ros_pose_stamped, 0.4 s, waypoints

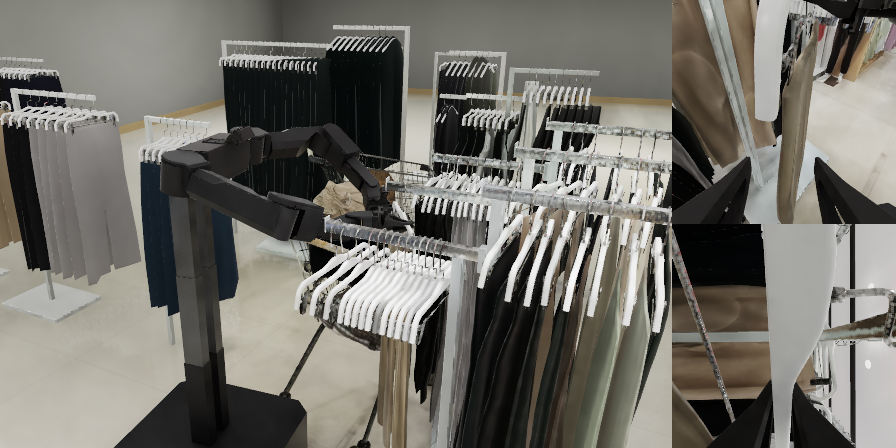R 624 22 1183, 96 29 1, 0 -1 100, 13. L 507 253 1084, 55 -79 -27, -82 -58 1, 49. Camera 971 -1613 1793, -31 89 -34, 94 33 0
right_pose: {position: {x: 0.6237, y: 0.0217, z: 1.1826}, orientation: {x: 0.420, y: 0.566, z: 0.571, w: 0.420}}
right_gripper: {position: 0.0127}
left_pose: {position: {x: 0.5074, y: 0.2528, z: 1.0842}, orientation: {x: 0.709, y: -0.364, z: 0.535, w: 0.281}}
left_gripper: {position: 0.0490}

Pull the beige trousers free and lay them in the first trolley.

right_pose: {position: {x: 0.6238, y: 0.0218, z: 1.1826}, orientation: {x: 0.421, y: 0.566, z: 0.571, w: 0.420}}
right_gripper: {position: 0.0000}
left_pose: {position: {x: 0.5170, y: 0.2362, z: 1.0846}, orientation: {x: 0.706, y: -0.364, z: 0.539, w: 0.281}}
left_gripper: {position: 0.0491}
